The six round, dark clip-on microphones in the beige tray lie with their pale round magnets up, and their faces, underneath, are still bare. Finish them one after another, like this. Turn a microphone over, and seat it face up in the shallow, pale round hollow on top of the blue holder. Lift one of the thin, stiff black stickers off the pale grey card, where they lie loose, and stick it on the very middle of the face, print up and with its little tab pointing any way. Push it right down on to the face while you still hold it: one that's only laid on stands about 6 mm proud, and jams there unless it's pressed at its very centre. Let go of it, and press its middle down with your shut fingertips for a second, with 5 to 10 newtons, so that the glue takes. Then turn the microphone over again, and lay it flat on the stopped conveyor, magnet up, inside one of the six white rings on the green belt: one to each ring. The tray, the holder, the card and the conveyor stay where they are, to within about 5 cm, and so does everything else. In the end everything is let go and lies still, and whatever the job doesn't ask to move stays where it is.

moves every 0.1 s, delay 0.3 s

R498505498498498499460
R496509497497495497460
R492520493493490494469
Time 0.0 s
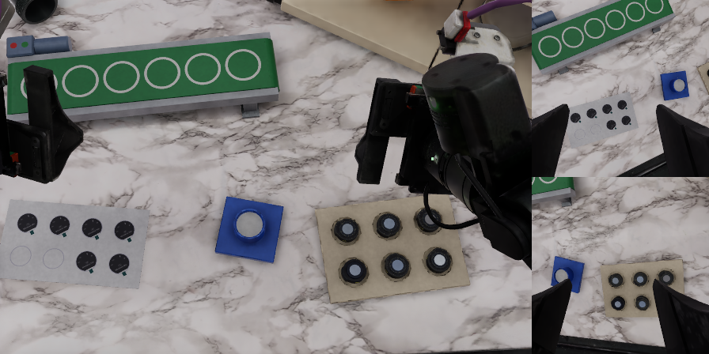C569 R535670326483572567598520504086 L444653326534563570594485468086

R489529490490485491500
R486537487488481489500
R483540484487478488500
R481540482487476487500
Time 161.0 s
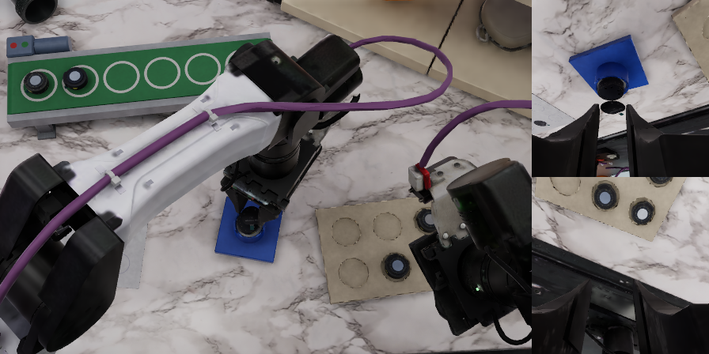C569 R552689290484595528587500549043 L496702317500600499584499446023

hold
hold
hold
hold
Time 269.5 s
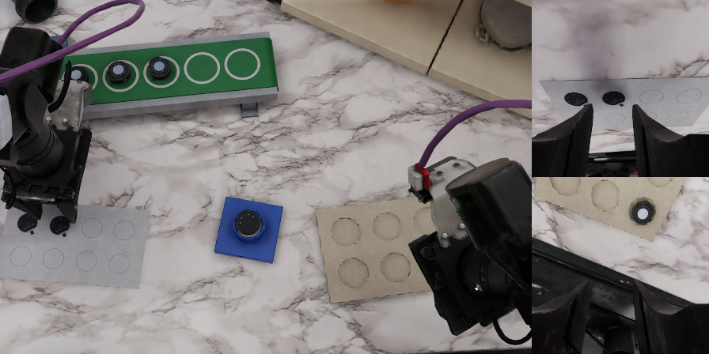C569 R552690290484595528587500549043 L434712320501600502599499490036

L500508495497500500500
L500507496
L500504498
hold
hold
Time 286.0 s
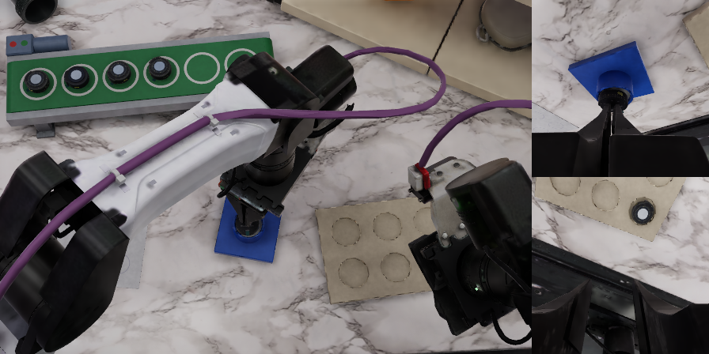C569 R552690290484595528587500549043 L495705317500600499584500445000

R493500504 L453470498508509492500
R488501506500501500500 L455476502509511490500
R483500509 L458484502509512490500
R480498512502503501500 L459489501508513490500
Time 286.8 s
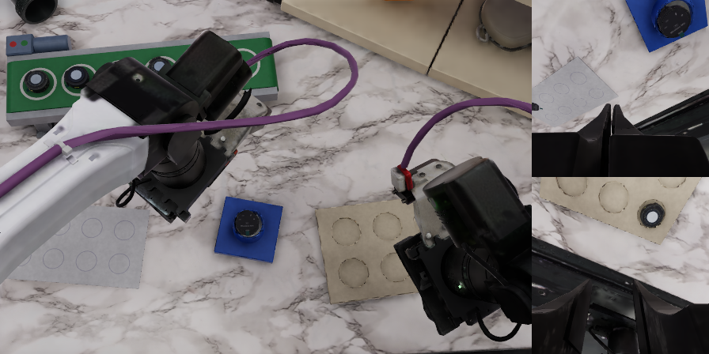C569 R548692290485596524587501550043 L472692315509599509577499436000

R456497528505508501500 L463493500509515488500
R457497528505509501500 L464495499508516488500
R456498528505509501500 L471496499507515490500
R456499528504509501500 L477498499506515490500
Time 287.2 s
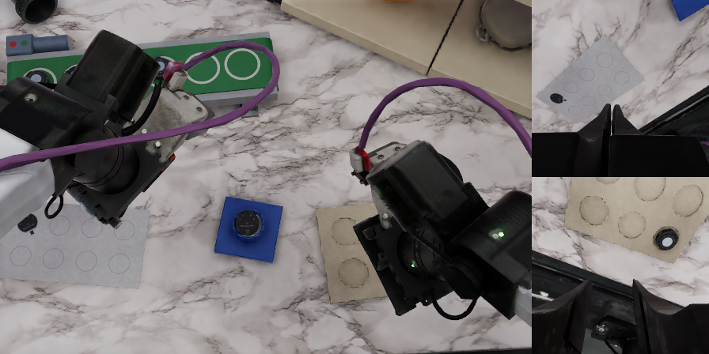C569 R537692295486596524588500548043 L457688314517597517571500430000

R457500527504509501500 L483500498505514491500
R456501526504508501500 L488502496504512492500
R456502525504508501500 L492502495503510493500
R457501524504508501500 L496502494502509494500
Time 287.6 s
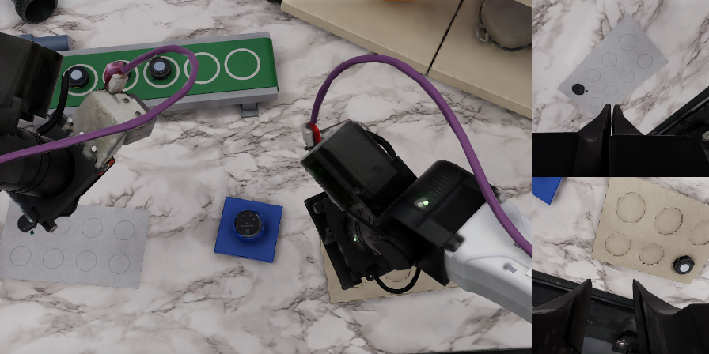C569 R525694302488596526590500543043 L445685314525594522566500425000

R457503524504508501500 L497503494501508494500
R460504522503508500500 L498504494500507494500
R464504520503507500500 L499505493500506494500
R474503514502506499500 L502505493500505495500
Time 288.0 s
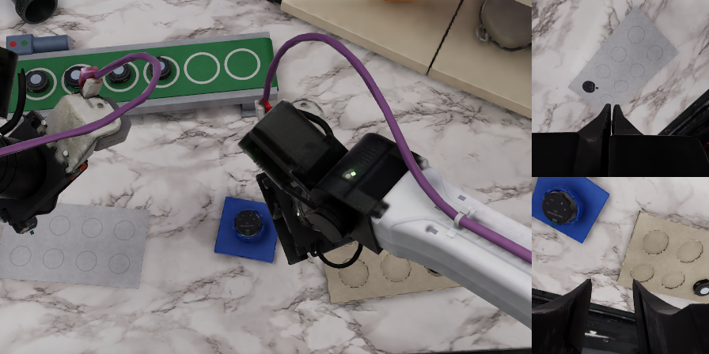C569 R511695309488596527592500538043 L441684315529593524561502421000

R482504509501505498500 L504504493500504495500
R486504507501505498500 L505504494499503495500
R486504506501504497500 L505505494499503495500
R488505505501504497500 L505505494499502495500
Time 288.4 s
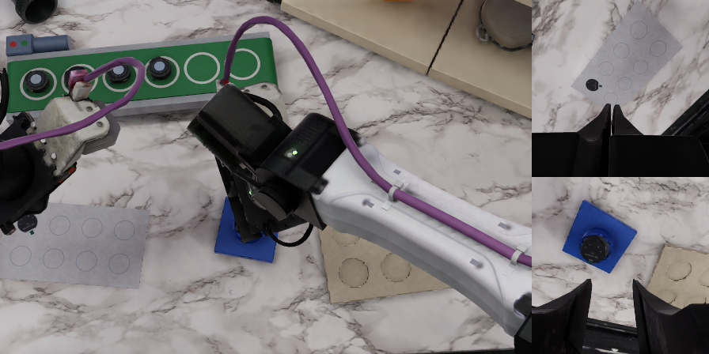C569 R500697314488595529594501534043 L439684314530592524558502419000

R490504503501503497500 L505505495499502496500
R494502501501503497500 L504504496499501496500
R496502501501502498500 L503501499
R496504501501502498500 L502500501
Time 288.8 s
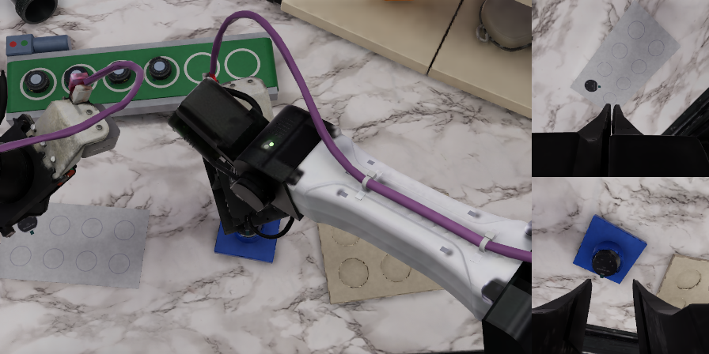C569 R496699317489595529595501532043 L439684313532592523557501418000

R495506502501502498500 L501500502
R494507502501502498500 L501500502
R494505503
R494501502503501499500
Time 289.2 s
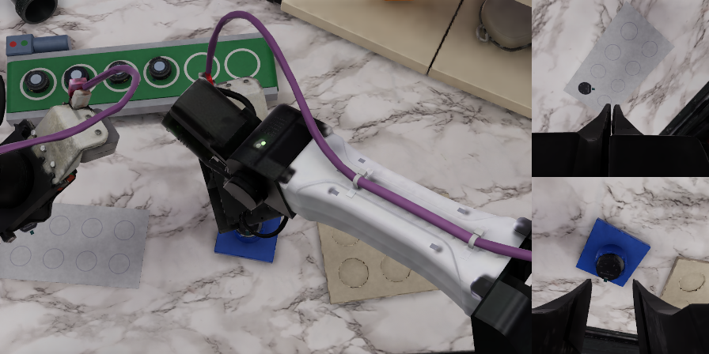C569 R495700317489595529595501531043 L440685312535591522557498418000

R494498502503501499500
R494498502503501499500
R495497503503501499500
R495498503503501499500
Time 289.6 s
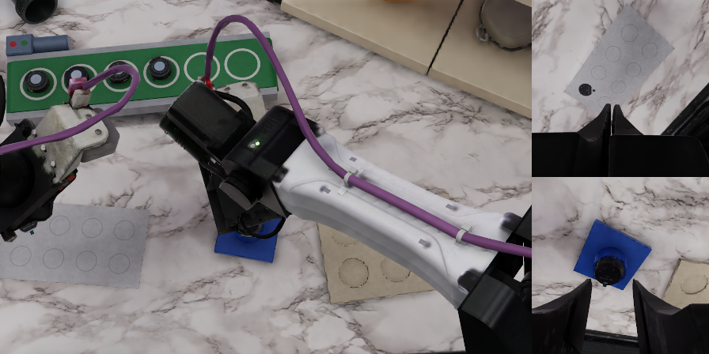C569 R495702317491596528595500530043 L440685313535591523556498417000

R497499502
hold
hold
hold
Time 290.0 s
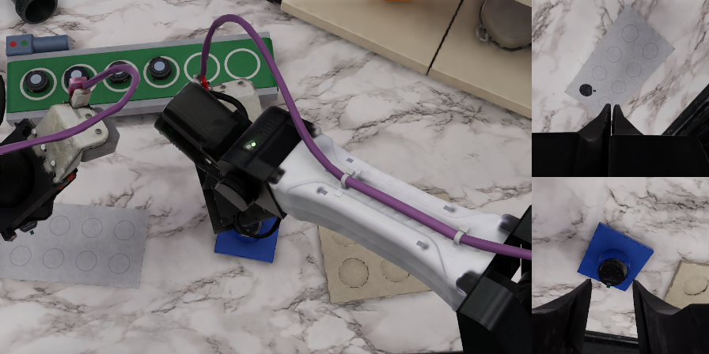C569 R494702317491595530595500530043 L440685313535591523556499417000

hold
hold
hold
R501504500
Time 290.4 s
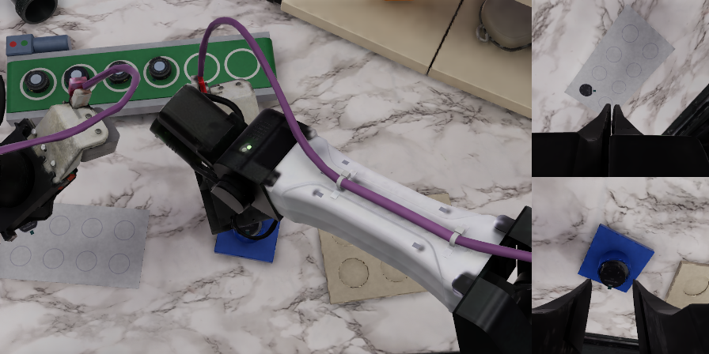C569 R493702318492595531596499530043 L440685313535591523556499417000

R500507500
R500509500
R500511500
R500513500
R500511500
R501512499
R503514498
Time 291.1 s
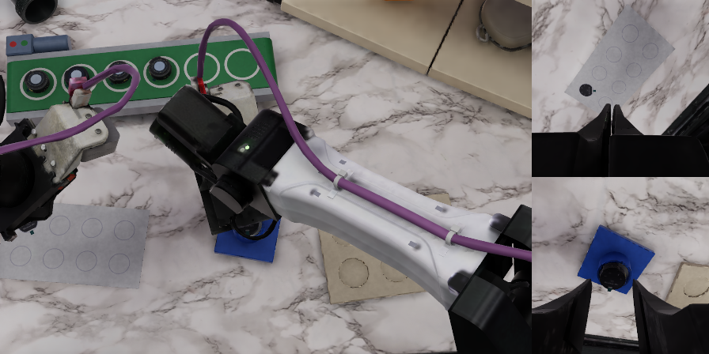C569 R493703318492595531596498530043 L440685313535591523556499417000

R504513497
R504512497
R504510498
R503510498
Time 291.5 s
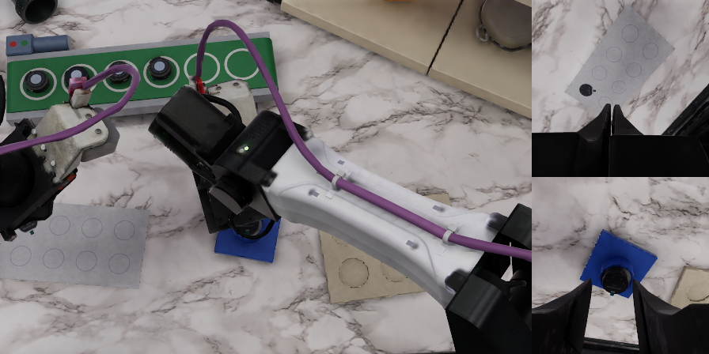C569 R492704318491594532596499529043 L440685313535591523557499418000

R504510497
R504510497
R504508498
R502504499
hold
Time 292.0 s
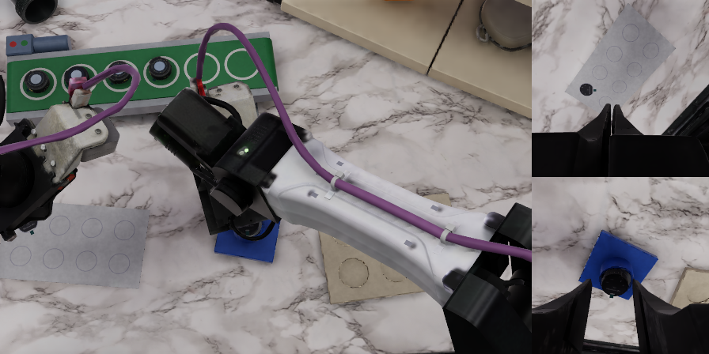C569 R493705318491595532596499529043 L440685313535591523557499418000

hold
hold
hold
hold
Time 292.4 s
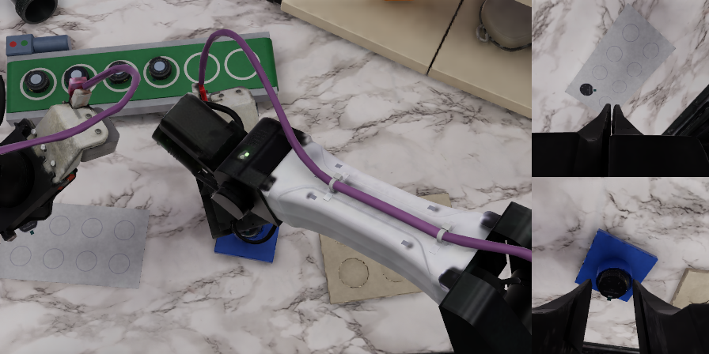C569 R493706318492595531596499529043 L440685313535591523557499418000

R501500500500500500475 L500499500500500500540
R501500500500500500475 L500499500500500500540
R501500500500500500481 L500500500500500500540
R500499500500500500490 L500500500500500500519
R500499500500500500490 L500500500500500500515
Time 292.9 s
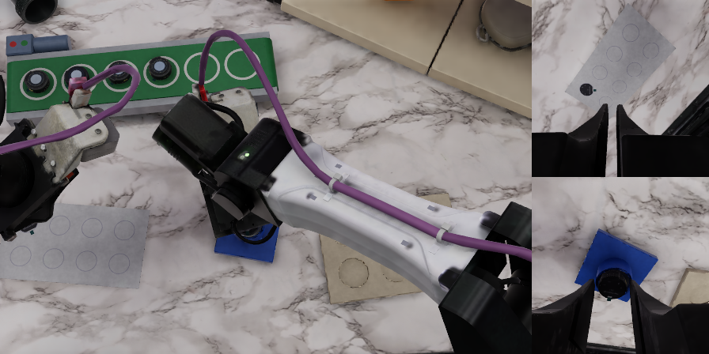C569 R493707318492595531596498529032 L440685313535591523557499418021

R500499500500500501490 L500500500500500500507
hold
hold
hold
